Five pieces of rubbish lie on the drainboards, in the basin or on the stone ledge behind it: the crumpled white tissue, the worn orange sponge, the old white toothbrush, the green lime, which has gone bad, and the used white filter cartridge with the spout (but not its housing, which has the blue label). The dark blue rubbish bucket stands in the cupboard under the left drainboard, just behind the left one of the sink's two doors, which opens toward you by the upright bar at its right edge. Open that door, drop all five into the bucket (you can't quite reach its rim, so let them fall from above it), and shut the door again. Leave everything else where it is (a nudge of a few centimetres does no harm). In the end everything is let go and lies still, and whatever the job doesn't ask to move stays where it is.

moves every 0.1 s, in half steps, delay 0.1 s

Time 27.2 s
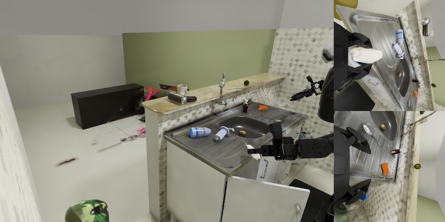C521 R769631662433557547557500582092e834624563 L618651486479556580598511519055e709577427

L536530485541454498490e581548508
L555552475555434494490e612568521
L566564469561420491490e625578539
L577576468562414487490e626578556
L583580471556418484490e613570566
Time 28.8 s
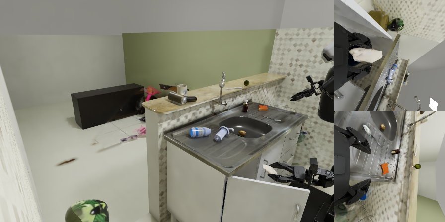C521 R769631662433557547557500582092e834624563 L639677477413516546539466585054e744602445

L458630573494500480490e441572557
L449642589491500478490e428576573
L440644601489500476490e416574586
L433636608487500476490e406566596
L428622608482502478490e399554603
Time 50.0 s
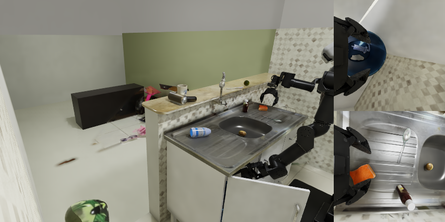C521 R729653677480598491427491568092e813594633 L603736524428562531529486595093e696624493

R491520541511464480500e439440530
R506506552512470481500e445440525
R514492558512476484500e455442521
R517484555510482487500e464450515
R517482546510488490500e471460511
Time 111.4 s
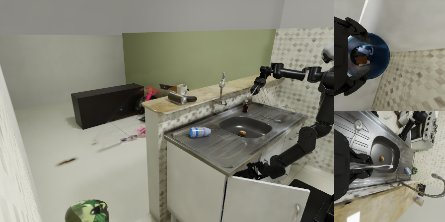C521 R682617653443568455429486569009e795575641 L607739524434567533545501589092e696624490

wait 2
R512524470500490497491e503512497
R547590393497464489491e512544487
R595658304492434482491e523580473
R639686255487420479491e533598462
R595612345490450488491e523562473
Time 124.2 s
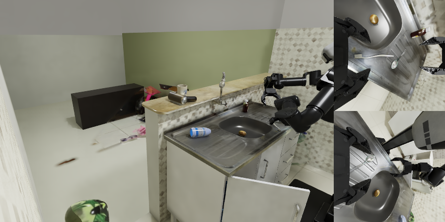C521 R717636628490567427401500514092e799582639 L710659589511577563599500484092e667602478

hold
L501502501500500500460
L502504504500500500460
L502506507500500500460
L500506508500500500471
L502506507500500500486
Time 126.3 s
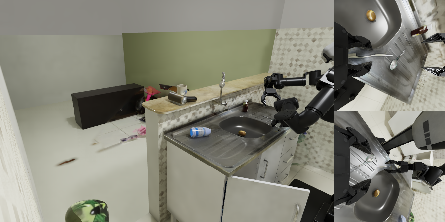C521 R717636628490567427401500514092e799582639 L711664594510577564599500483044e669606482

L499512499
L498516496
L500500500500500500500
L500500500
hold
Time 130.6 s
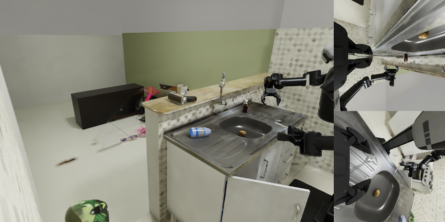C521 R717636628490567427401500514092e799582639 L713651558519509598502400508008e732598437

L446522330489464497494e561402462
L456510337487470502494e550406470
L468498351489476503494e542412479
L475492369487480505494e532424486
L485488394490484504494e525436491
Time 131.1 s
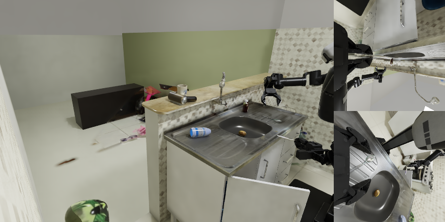C521 R717636628490567427401500514092e799582639 L701653519493515599498401515007e745576429

L491488422492490503494e517452494
L495494453494496503494e508472497
L497496480e503488500
L497498494
hold
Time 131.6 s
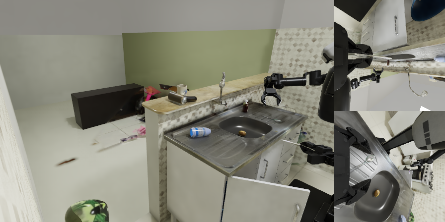C521 R717636628490567427401500514092e799582639 L699652506487519597499402519007e749568428

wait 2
L497506497499498501494e500502500
L487528496494496503494e500516503
L476560494489496506494e496536507
L460588493485494510494e489556512
L449614493480490512494e485572516
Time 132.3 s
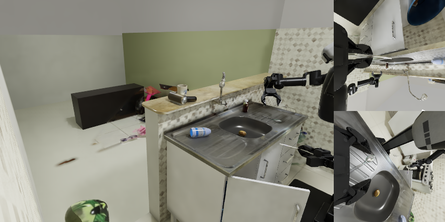C521 R717636628490567427401500514092e799582639 L696660504483525595502403526007e748573429

L439634494476488513494e479584525
L431650498472488515494e474594533
L422660503469490515494e464602543
L415662511468490516494e455606554
L406660518467490518494e446604562
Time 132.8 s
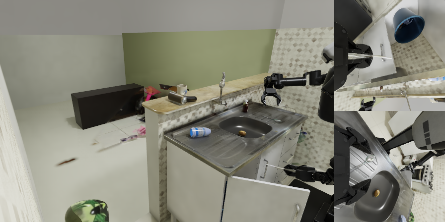C521 R717636628490567427401500514092e799582639 L679697502470545584511414550007e742594437

L403654527464490518494e440600572
L395640535465492519494e433592582
L389620544465494519494e426584590
L381600547465494522494e420572595
L375576553467496523494e418558598
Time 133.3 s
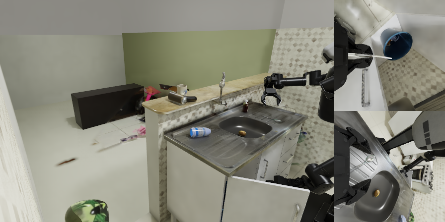C521 R717636628490567427401500514092e799582639 L653732506455564562519439577007e726616456

L374554554468496525494e419546600
L371526554470496526494e422532597
L377506554472498526494e426520590
L382488551477498525494e429510584
L392478544479498522494e437502575
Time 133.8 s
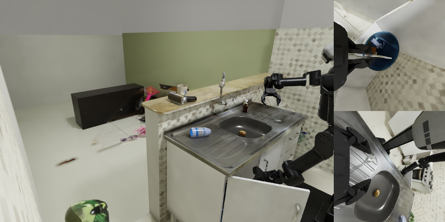C521 R717636628490567427401500514092e799582639 L623742517438567541526468591007e708625478

L406470538482498522494e448496564
L421468527486498517494e457494551
L445474523489500512494e470494535
L464482512495498509494e481496520
L483492506e490498513
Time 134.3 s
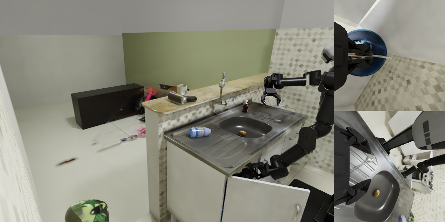C521 R717636628490567427401500514092e799582639 L604735524428561532528484595007e697625491

L497500503
hold
hold
hold
L499498501500500500540
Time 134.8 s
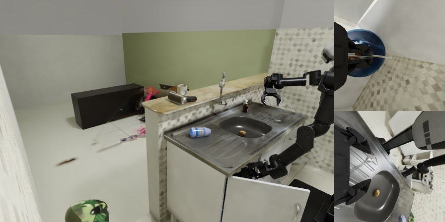C521 R717636628490567427401500514092e799582639 L603735525427561531528485595007e696625494

L499498501500500500540
L500500500500500500540
L501502496499500499540
L499500499500500500540
L497498500500500500540
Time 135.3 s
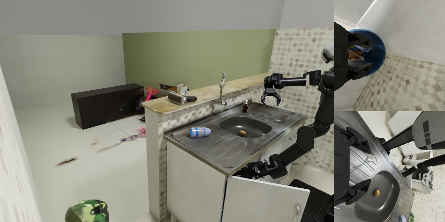C521 R717636628490567427401500514092e799582639 L603735525427561531528485595060e696625493

L500500500500500500526
L500498503500500500514
L501502499500500500505
hold
hold
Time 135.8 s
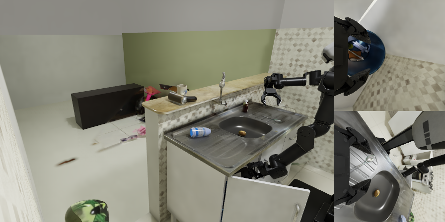C521 R717636628490567427401500514092e799582639 L603735525427561531528485595093e696625493

L499498504
hold
hold
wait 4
L504498498e507502490
L515498493506500500500e519504477
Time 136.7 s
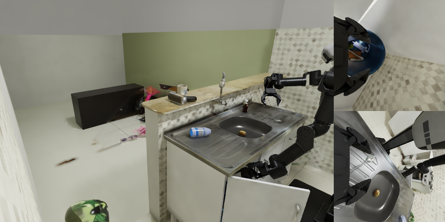C521 R717636628490567427401500514092e799582639 L602735525427561531528485595093e697625492

L532496481513500501500e533508462
L546490466517500502500e550508448
L557480455520500502500e565506429
L561464439523498505500e577498416
L563444425524496509500e584488409
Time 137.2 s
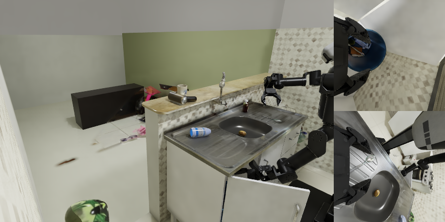C521 R717636628490567427401500514092e799582639 L612731520426554540529472592093e707625481

L564424412523496511500e592476403
L563404402523498514500e596462398
L555380395522498518500e592448400
L552366395517500519500e588434404
L548354403515502519500e584424412
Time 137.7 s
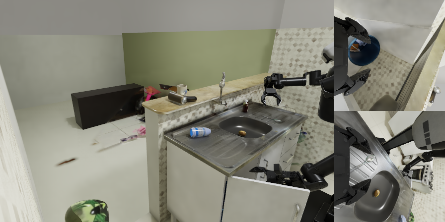C521 R717636628490567427401500514092e799582639 L626707499420534549533457584093e728618459

L542348410512502520500e576418423
L536350424509504520500e565418435
L532362443508504518500e552422448
L527384457506504514500e540432458
L521412473504504510500e528446471
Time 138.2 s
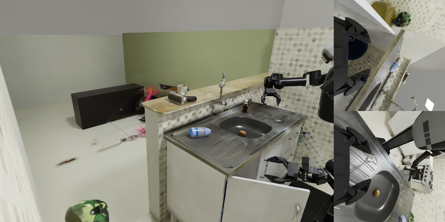C521 R717636628490567427401500514092e799582639 L635671481417515554542455578093e745600442

L511446483502504507500e517466483
L504478493e507486493
L501494496
hold
hold
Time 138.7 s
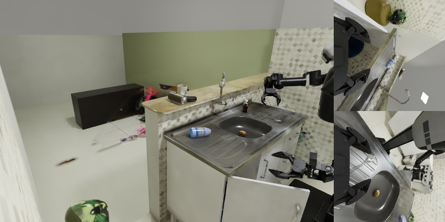C521 R717636628490567427401500514092e799582639 L637662479418511556546455577093e747592438

hold
L500500494492506500500e493490490
L499504480472526501500e471468467
L499512458443552499500e438436444
L497522422421572494500e406408430
L492528390409582488500e380392435
L480524365405582484500e363388453
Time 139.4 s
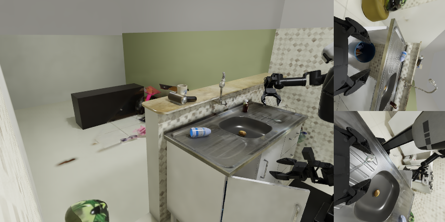C521 R717636628490567427401500514092e799582639 L639666469447542573575484564093e734580429

L464512358408574481500e361396475
L450496370417562482500e371412496
L448486398436546486500e396436508
L462488439460528493500e434464512
L481494474484510496500e473486505
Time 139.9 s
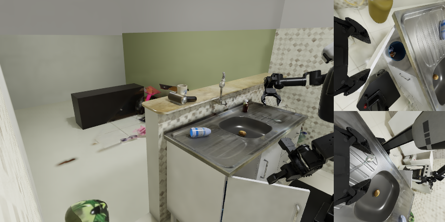C521 R717636628490567427401500514092e799582639 L631668440492590544598500518093e706560424

L497500492
hold
hold
hold
L499512499500500500460
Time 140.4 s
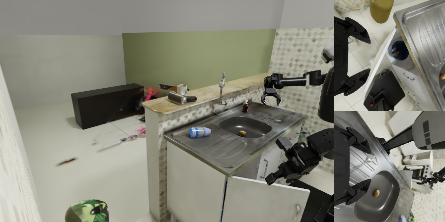C521 R717636628490567427401500514092e799582639 L630667438494591540599500516093e702558424

L497524494499500501460
L497530494499500501460
L497530494500500500460
L497530494500500500460
L498530493500500500462
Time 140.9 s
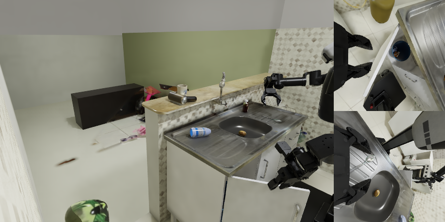C521 R717636628490567427401500514092e799582639 L629673437493591540599500516041e701562425

L500520497500500500475
L501520501500500500488
L500524506
L502530507
L500530508
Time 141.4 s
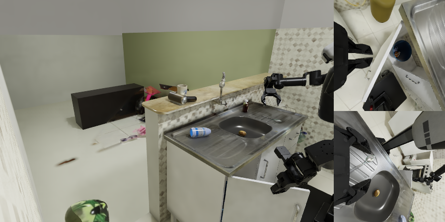C521 R717636628490567427401500514092e799582639 L629679436493591540599500517008e699566426

L502530507
L500520506
L503516511
L505518518
L508520524
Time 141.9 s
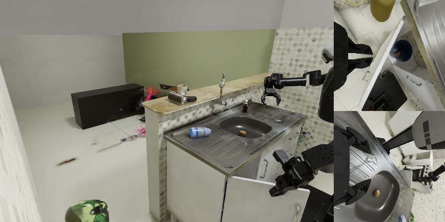C521 R717636628490567427401500514092e799582639 L629685438493591540599500517008e698570428

L508520524
L508514527
L509508528501498501500
L511504529
L509502520501498499500
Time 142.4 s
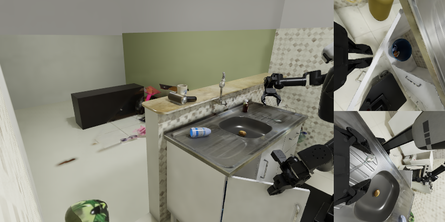C521 R717636628490567427401500514092e799582639 L631688445492591540598501518007e698570427

L506500525504496498500
L505500527504494501500
L506500531504494501500
L508498532506494500500
L506498531506494503500
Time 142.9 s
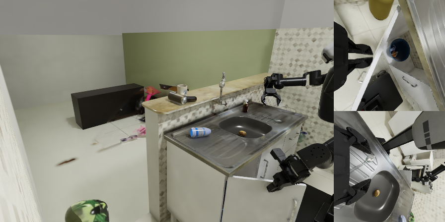C521 R717636628490567427401500514092e799582639 L633689451490590542598500522007e701570427

L506498531506494503500
L506498525503496500500
L502498527503496500500
L499498530504494501500
L499498533506494503500
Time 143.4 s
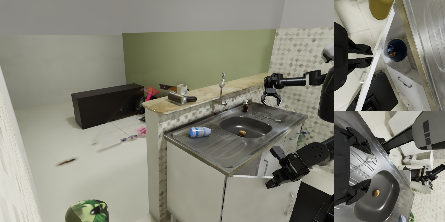C521 R717636628490567427401500514092e799582639 L634688457487589545596500527007e703569426

L501498534506494503500
L501498534507494501500
L501500534506494500500
L498500534504494501500
L499498533504494501500
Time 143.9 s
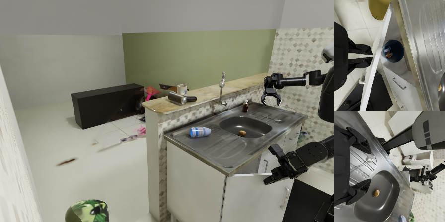C521 R717636628490567427401500514092e799582639 L634688465483586547594500533007e705570426

L498498534506494503500
L497500533506494503500
L495500534504494501500
L494498533504494501500
L492498534506494503500
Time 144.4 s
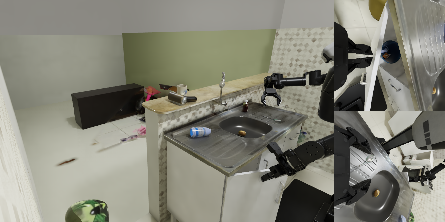C521 R717636628490567427401500514092e799582639 L633688472479585549592500538007e706572426

L492498534506494503500
L495498534506494503500
L495498531504494501500
L492500531504494501500
L489500531506494503500
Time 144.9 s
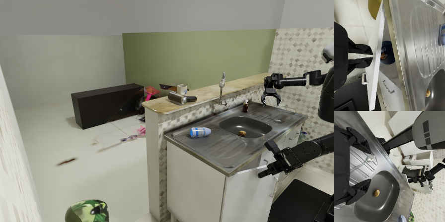C521 R717636628490567427401500514092e799582639 L631688479475582551590501544007e706574426

L488498533506494503500
L487498531506494503500
L487498531504494501500
L489498529504494501500
L491498527504496501500
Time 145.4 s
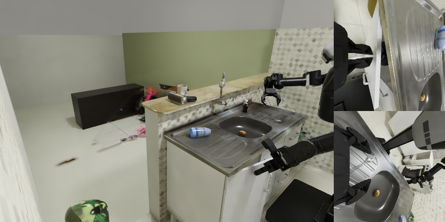C521 R717636628490567427401500514092e799582639 L628688485471580552587500549007e706577427

L491498524504496501500
L491500521503496503500
L495500514
L496498513503498500500
L495500511503496500500
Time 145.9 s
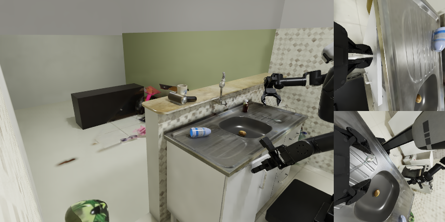C521 R717636628490567427401500514092e799582639 L626688490468578553586500551007e706580428

L492500512
L493498513503498503500
L493498513
L493498513501498501500
L493500510
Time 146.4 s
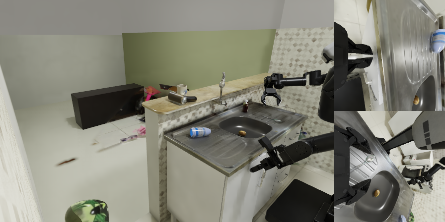C521 R717636628490567427401500514092e799582639 L625688492466577554585500553007e705581429

L493498510501498501500
L495498509
L496500507
L496500507501498501500
L495500509
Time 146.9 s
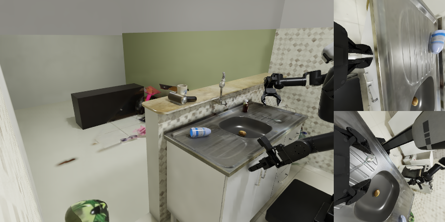C521 R717636628490567427401500514092e799582639 L623688494465577554584500554007e705582429

L495500509
L495498509
L493498507500498500500
L493500507
L493498510
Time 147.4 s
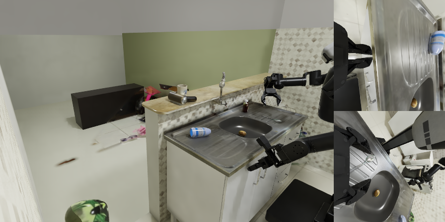C521 R717636628490567427401500514092e799582639 L622688495464576553583500556007e704583430

L496498507
L496496507
L496496507
L496496507
L496496507
L494494506
L494494506
L496494504
L503492497503500503540
L510488487503500503540
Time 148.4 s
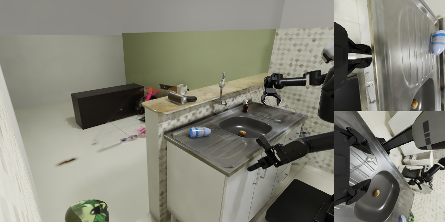C521 R717636628490567427401500514092e799582639 L623689496464577553583500556011e704583430

L515486478501500501531
L514494480499500499513
L521466473499500499540
L529430464499500499540
L529402458497500500539
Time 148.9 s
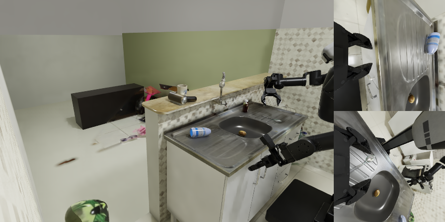C521 R717636628490567427401500514092e799582639 L626682492464575555583500556062e709578427

L525388463497500500522
L514430477499500501510
L505478486
L504502493
L503502494
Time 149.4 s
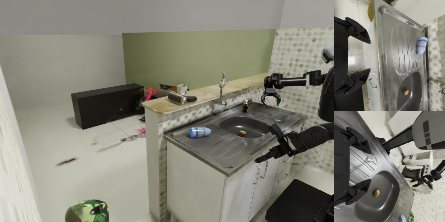C521 R717636628490567427401500514092e799582639 L629665487463575555583500556093e717566423

L504504496
L501502496
hold
hold
hold
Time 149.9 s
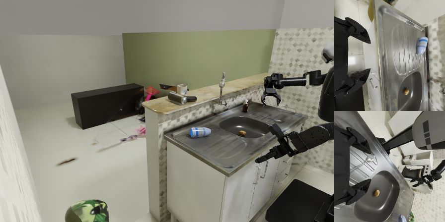C521 R717636628490567427401500514092e799582639 L630666487463575554583500556093e717566423

hold
hold
hold
hold
hold
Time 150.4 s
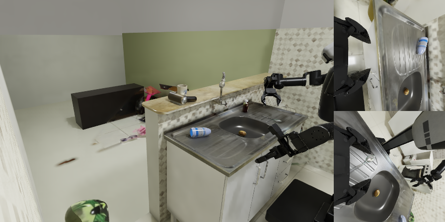C521 R717636628490567427401500514092e799582639 L630666487463576554583500556093e717566423

hold
hold
hold
hold
hold
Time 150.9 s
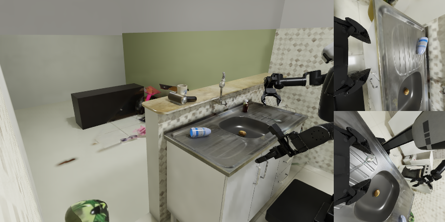C521 R717636628490567427401500514092e799582639 L630666487463576554583500556093e717566423

done
